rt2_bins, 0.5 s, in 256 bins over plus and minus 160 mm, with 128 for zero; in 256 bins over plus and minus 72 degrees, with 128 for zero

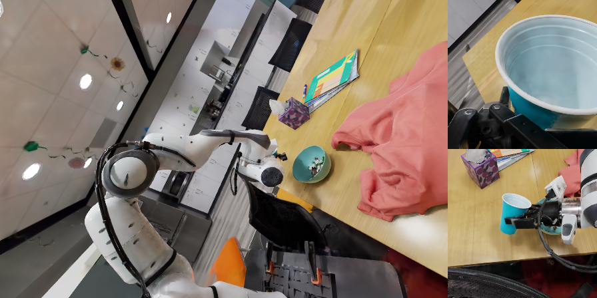R 597 53 139, 71 60 -38, 35 -76 -55, 80. Camera 80 -564 568, 56 80 -22, 24 -42 -88

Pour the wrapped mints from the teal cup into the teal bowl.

0 132 134 90 90 113 143 20
